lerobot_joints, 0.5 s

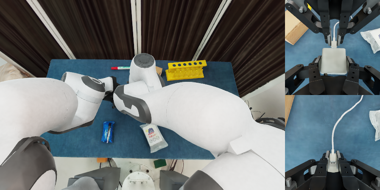R joints 22 16 8 -130 8 148 59, 469 36 110, -2 12 -99, -99 -17 0, 13. L joints -22 11 13 -143 -77 139 93, 459 90 103, 12 -63 -77, -98 -18 0, 48. Camera 178 -14 879, 36 2 -93, 6 -100 0
{"right_j1.pos": 21.6, "right_j2.pos": 16.2, "right_j3.pos": 8.1, "right_j4.pos": -129.7, "right_j5.pos": 7.7, "right_j6.pos": 148.0, "right_j7.pos": 58.5, "right_grip.pos": 15, "left_j1.pos": -21.7, "left_j2.pos": 10.9, "left_j3.pos": 12.7, "left_j4.pos": -142.5, "left_j5.pos": -77.3, "left_j6.pos": 139.3, "left_j7.pos": 93.1, "left_grip.pos": 56}

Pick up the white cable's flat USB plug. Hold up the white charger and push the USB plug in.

{"right_j1.pos": 22.1, "right_j2.pos": 16.8, "right_j3.pos": 9.1, "right_j4.pos": -128.9, "right_j5.pos": 9.1, "right_j6.pos": 147.9, "right_j7.pos": 58.7, "right_grip.pos": 0, "left_j1.pos": -21.7, "left_j2.pos": 11.0, "left_j3.pos": 12.4, "left_j4.pos": -142.4, "left_j5.pos": -77.5, "left_j6.pos": 139.1, "left_j7.pos": 93.1, "left_grip.pos": 10}
